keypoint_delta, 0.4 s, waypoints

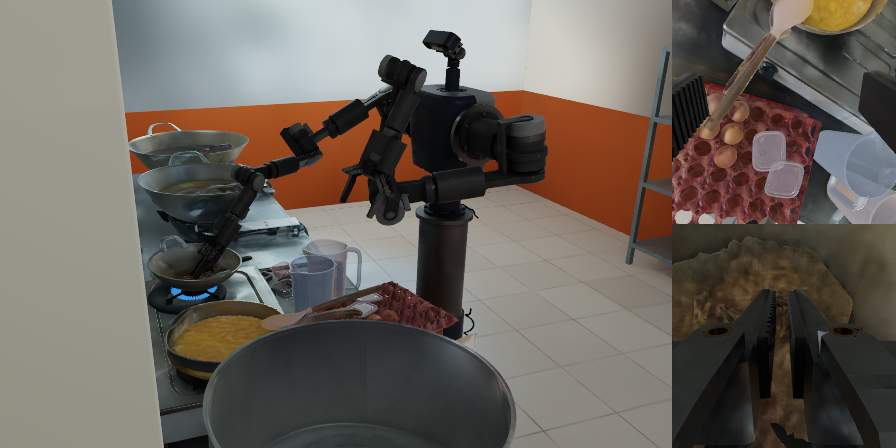R -421 778 1701, -53 73 -44, -65 -1 76, 7. L 46 474 1396, -42 89 -15, -75 -25 61, 75. Camera 950, 0 34 94, 100 0 0

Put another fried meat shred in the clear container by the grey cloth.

R541439532495499503501499496
